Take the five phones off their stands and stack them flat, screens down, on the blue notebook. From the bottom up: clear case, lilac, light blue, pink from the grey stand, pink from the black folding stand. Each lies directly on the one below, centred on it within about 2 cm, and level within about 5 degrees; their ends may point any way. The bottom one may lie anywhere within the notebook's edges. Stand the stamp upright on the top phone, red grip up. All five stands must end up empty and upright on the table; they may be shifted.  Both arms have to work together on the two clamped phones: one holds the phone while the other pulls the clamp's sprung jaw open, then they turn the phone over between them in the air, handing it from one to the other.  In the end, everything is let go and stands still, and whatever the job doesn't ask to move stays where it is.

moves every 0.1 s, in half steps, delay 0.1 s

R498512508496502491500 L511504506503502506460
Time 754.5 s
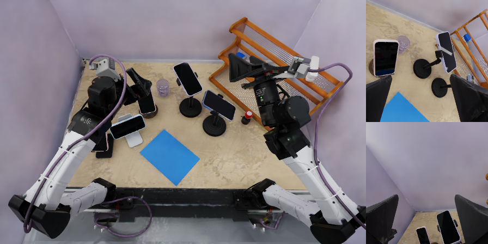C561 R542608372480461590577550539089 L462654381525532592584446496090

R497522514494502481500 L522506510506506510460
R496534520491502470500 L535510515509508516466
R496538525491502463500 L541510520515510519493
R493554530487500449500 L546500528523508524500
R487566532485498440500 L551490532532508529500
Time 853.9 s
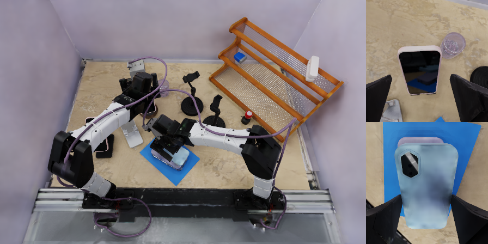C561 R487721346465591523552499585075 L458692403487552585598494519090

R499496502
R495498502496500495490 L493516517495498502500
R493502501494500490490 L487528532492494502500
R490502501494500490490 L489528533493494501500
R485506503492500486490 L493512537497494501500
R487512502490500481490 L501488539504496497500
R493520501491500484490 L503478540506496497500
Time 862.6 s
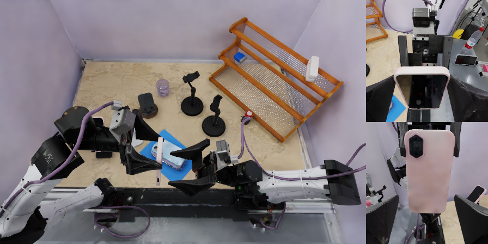C561 R492648305414451512502521598088 L488632309599510497499478402076

R497494501
R497496501 L500504504
R497494501 L498506504
R497496501 L499506502
L499506502
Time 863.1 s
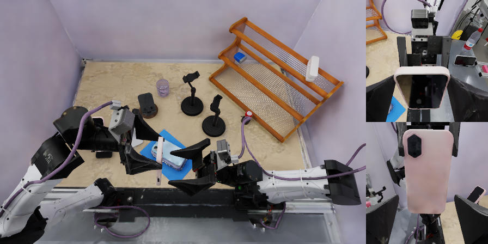C561 R492647305414450513502521598088 L488632309600509496498479402076

R497504501 L499506502
R497506501 L500506504
R498504499 L501506503
L501506503
L501506503
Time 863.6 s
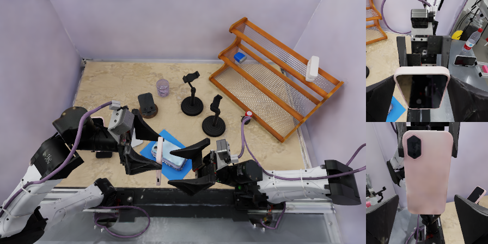C561 R491647305414451513502521598088 L488632309600509496498479402076

L501506503
L501506503
L502506501
L502506501
R487490502497500501500 L500506500
R477480505 L500506500
R471474507 L500506500
R469478506 L500506500
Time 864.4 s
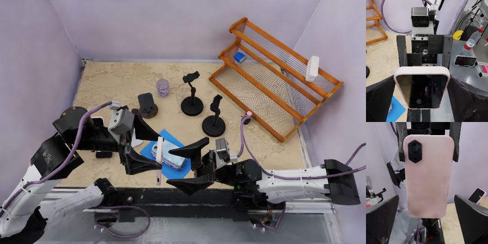C561 R490645306414450513502521598088 L488632309600509497499479402076

R477488505 L500504500
R484490505 L500504500
R489490503
R492492502
R496496503
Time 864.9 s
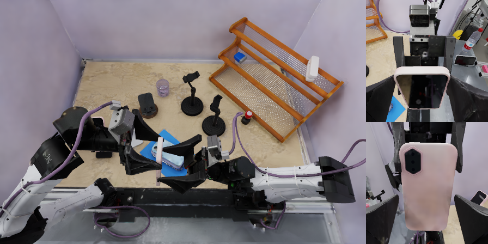C561 R485643306414451513502521598088 L488632309600509497499478402076

R499496502
hold
hold
hold
R501498503497500501474
R501498503497500501474
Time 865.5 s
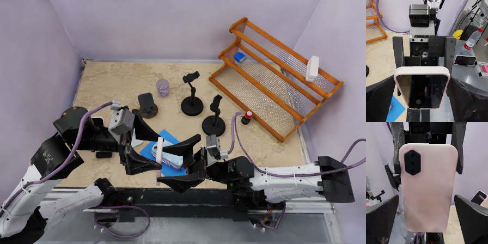C561 R484643306414451513502521598085 L488632309600509497499478402076

R501500503497500501480
R500498500499500502487
R500498500499500502487
R500498500499500502487
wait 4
L502500501502500501515
L500500500502500501515
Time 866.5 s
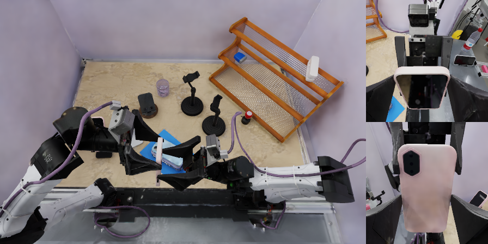C561 R484643306414451513502522598075 L488632309599509497499478403076

L500498500503500499513
R505492498
R508486498
R508486498
R508486498
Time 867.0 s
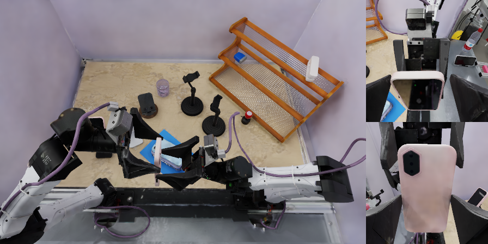C561 R483645307413453514503523597075 L487632308600509497499479402090

R508488498 L489502503
R508488498 L474502506500502504500
R513506500503500499490 L455502507
R519524503502502492490 L440502497498504504500
R497540514500506479490 L445508497498500504500
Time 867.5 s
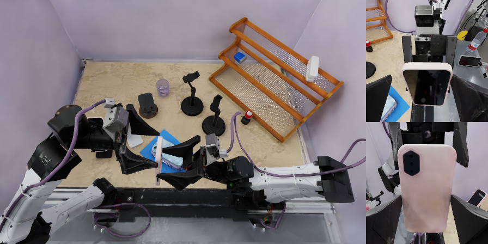C561 R485643308414452516504524597075 L484632313600509501503480402090

R471558520498506470490 L454520500498494504500
R435598540495512447490 L463530514497484505500
R414626558493516430490 L466538534496474507500
R416622561495518426490 L464552558494462511500
R430614562495518429490 L463564573492456511500
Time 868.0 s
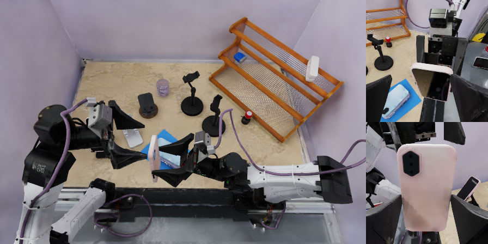C561 R479651313408467521513525596076 L475634319598510518519486403090

R439620553496514427490 L458568582491450513500
R445626547495510426490 L452572588491446513500
R456626535496504427490 L444570590492442514500
R467616532495502434490 L439570587495442513500
R483600532495502438490 L432562579497442514500
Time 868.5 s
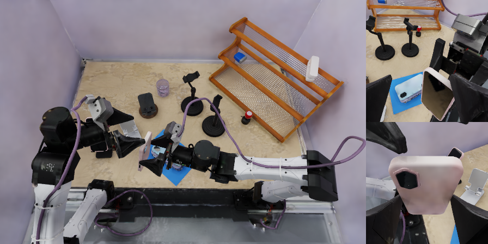C561 R468667323405502531530521593075 L467645334587518546549485414090

R492588536495502443490 L428558574500444513500
R498584533493500442490 L421556569500444516500
R503586531490500442490 L418558567500444516500
R513592530490500440490 L414558558498444517500
R523596529488498439490 L408558552499444518500
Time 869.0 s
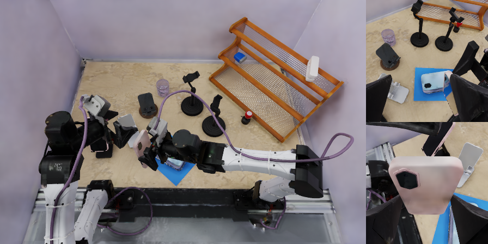C561 R466679331411531534540515591075 L454656347564525572576490436090

R533596527486500438490 L403558545498444517500
R540594526484500437490 L399558539498444517500
R549590527483500436490 L400558530498444517500
R557588524481500435490 L398558524497444519500
R565582522480500437490 L397560514494444519500
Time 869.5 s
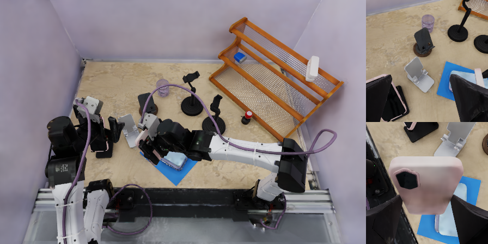C561 R469691338427559533547508588075 L437667354533532589594498466090

R572578519478500436490 L392560510492444519500
R574574515479500438490 L392564505489446517500
R574570515478500440490 L394568502484448516500
R566574513479500450490 L415568506480460512500
R557580508482500458490 L434564512477470505500
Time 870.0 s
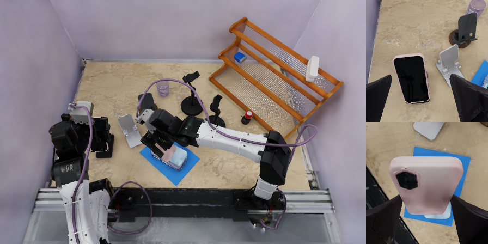C561 R477701345448580530552502585075 L419680355500541591600506497090

R547582501486498467490 L457556520475484500500
R538582493488496475490 L473552524475492496500
R534574487491496479490 L485538519481496497500
R537570486490496481490 L491522516488498498500
R534560487490496481490 L494504511
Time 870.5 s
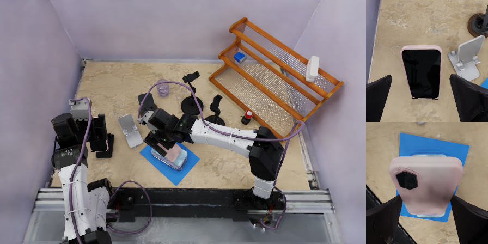C561 R481710347457586527553500585075 L412691359493557582600506505090

R529548488491496484490 L496492507
R526540489492496485490 L499486506
R526536487492496486490 L500486504
R526538487492496486490 L500486504
R526538485492496486490 L500486504
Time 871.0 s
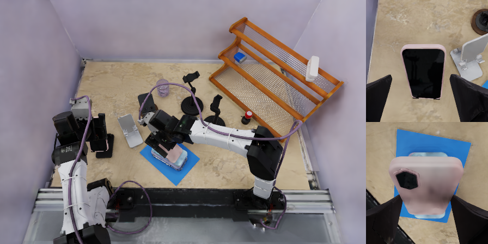C561 R481712347458587526553500585075 L412693359492559580600506506090

R526536487492496486490 L500486504
R522528489493498487490 L500488504
R522526489493498487490 L501490503
R522526489495500488490 L500494500
R522524489495500488490 L500498500
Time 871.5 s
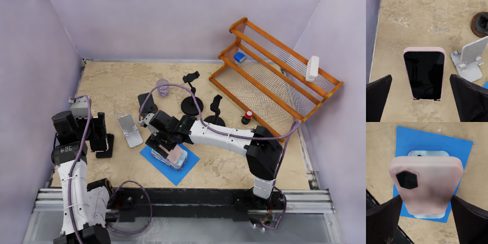C561 R482713347459588525552500586075 L411691360492558581600506506090

R521524491494500490490
R522524489493500487490
R522522489493500487490
R522522489495502488490
R512506495497502494490
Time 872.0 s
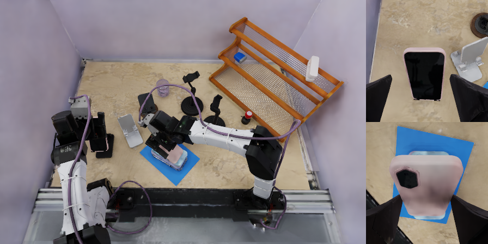C561 R481714347458587525551500586075 L411691360492558581600507506090

R503490499500502500490
R510492494495502493490
R519494490489502483490
R526498487485502474490
R536498481481502467490
R538498480478502461490
R541498479475502454490
R532496483472502451490
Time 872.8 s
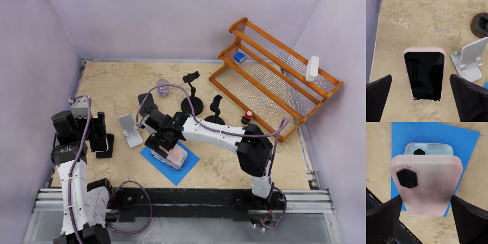C561 R484717346472594517551499586075 L411691360492558581600507506090

R522488489474502456490
R523486487476502457490
R523484487476502460490
R517478489484502471490
R514474492488502480490
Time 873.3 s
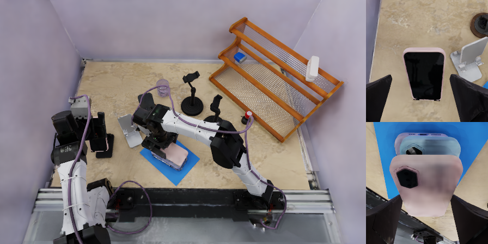C561 R484723346498600502551499586075 L411691360492558581600506505090

R512470491493502487490
R506468494496502491490
R498472499
R498472499
R502470496
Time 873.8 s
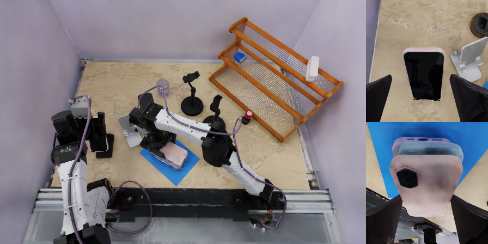C561 R484724346506600498551499586075 L411691360492558581600506505090

R505464496
R505462496
R502462496
R502464496
R501466498
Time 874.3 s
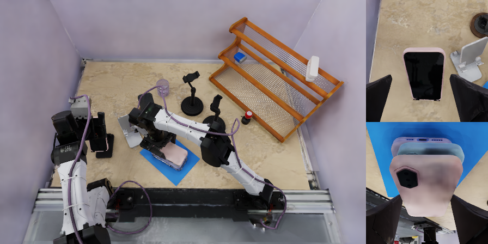C561 R484724346507600497551499586075 L411691360492558581600506505090

R502478496
R504482497
R501488498
R498490499
R497490501
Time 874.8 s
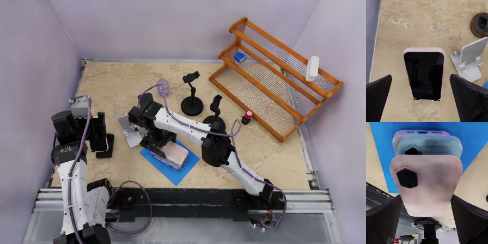C561 R485722346508600497551499586075 L411691360492558581600506505090

R497490501
R497492501
R497492501
R497492501
R497494501
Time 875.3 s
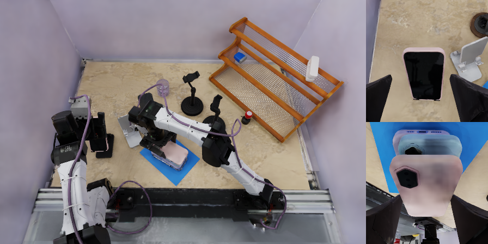C561 R485721346507600497552499586075 L411691360492558581600506505090

hold
R500504500
R500506500
R500506500
R500506500
R500504500
R501504498
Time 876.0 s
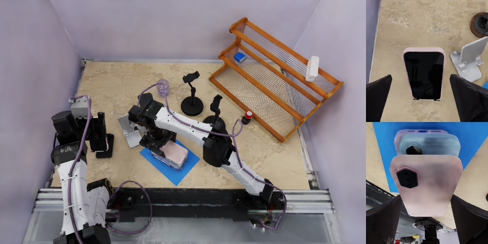C561 R485720346506600498552499586075 L411691360492558581600506505090

R501504498
R502504501
R502512501499500502490 L499508506498498495500
R500522500501500503490 L498514512498496492500
R498526499 L499524522491498491500
R495522502 L499526527487500491500
R490510506503500506490 L499520527489500494500
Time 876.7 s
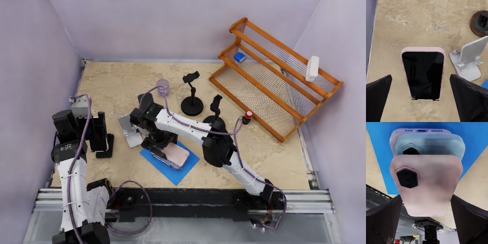C561 R486724345508600497552499586075 L412694360493561579600504506090

R490506506503500506490 L498508529493502496500
R491504504502500505490 L500502525497502496500
R494506503 L502496526499502497500
R494506503 L503500524
R494508503 L504504523499502497500
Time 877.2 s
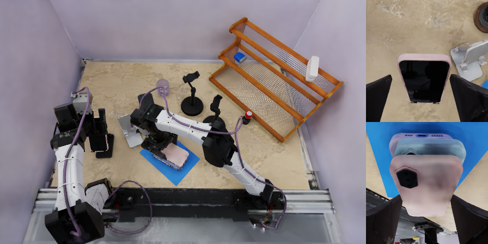C561 R486725345506600498552499586075 L411699364496569572600500505090

R494508503 L504502523499502497500
R495510502 L504498523
R494510503 L504498523501502498500
R494510503 L503496520
R494510503 L502494517
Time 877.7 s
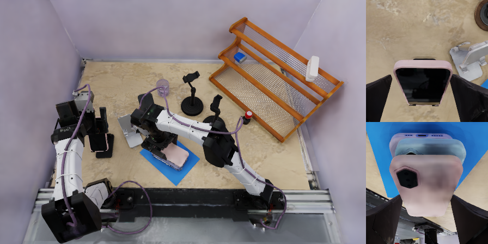C561 R486725345506600498552499586075 L411701366498573569600499504090

R494510503 L503492515
R494510503 L504490514
R495510502 L502492513
R494508503 L502490513
R494508503 L500492512
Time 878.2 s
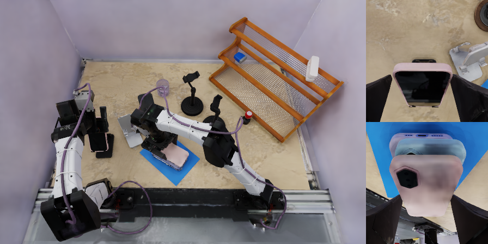C561 R486725345506600498552499586075 L411701366498573569600499504090

R495508502 L502494508
R495508502 L500496504
R495508502
R495508502
R495508502
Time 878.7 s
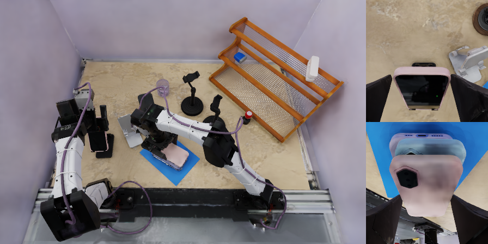C561 R486725345506600498552499586075 L411700368498571571600499504090

R495508502
R495504502501500503514 L500500500497500501474
R495500502501500503514 L501502498497500501474
R494476503505500507513 L501502498497500501481
R503446499507500508500 L500504496497500501489
R507408492510500519500 L499482511497500501489
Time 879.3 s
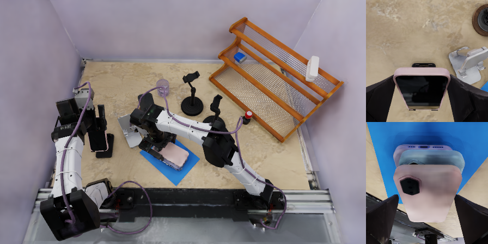C561 R483726347501600500552500586088 L411700368498571571600499504075

R504374489515500531500 L498460524497500501489
R491368488517500544500 L502432538500504500490
R473380490519500549500 L506410544503506499490
R473402483517500553500 L535408524503520490490
R474420477515500552500 L564416499499534481490
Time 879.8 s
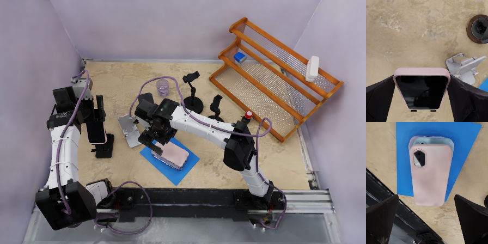C561 R481707346478597510552503586088 L411690375500571571600499501075

R483426468514500553500 L591430467499546477490
R482414465516498559500 L604438447501554473490
R482408463517498564500 L607446433505556473490
R482408463517496564500 L606442423510556473490
R482414463517496564500 L606434419516556475490
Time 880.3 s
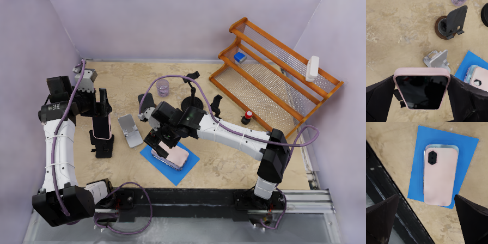C561 R482696341450585518549511587088 L425678372525568569597486479075

R480420462517494561500 L608430420521556475490
R480426462517494561500 L608432422521556475490
R479424463518494562500 L607436424521556475490
R479422463520492563500 L606436426521556475490
R479420463520492563500 L605436428522554476490
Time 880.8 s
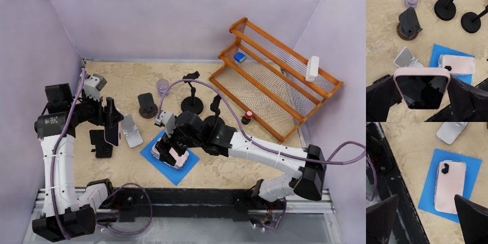C561 R484686333424560523541517590088 L442667359552556564584478450075

R479416463522492564500 L605436428522554476490
R479414463520494563500 L605436429522554476490
R482412463519494565500 L601436432522552476490
R485406465519494565500 L599434435522550476490
R491404466518496567500 L598432437523550474490
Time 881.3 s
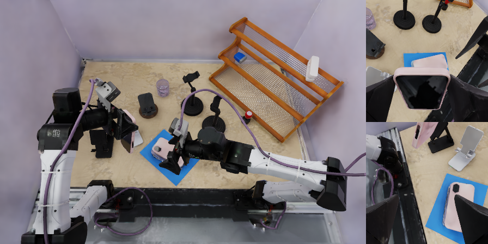C561 R483676325407528524529518594088 L460658347576543549562477425075

R497400464518498567500 L597432435522548473490
R505398462516498568500 L593432430519548469490
R512396461513498568500 L589436425516548470490
R524396465511500568500 L581440419512546470490
R534400464508500568500 L575444413509546471490
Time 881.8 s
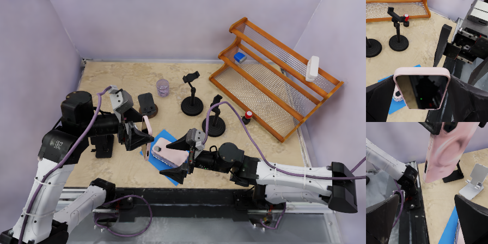C561 R484665317402492518517516597088 L478646333593526526531480407075

R541410467505500562500 L562450415506542472490
R544420469502500556500 L549454422505536473490
R539434478498502545500 L533462439504528477490
R536448483498502538500 L525468450502522480490
R525468491496502525500 L517478468501514485490
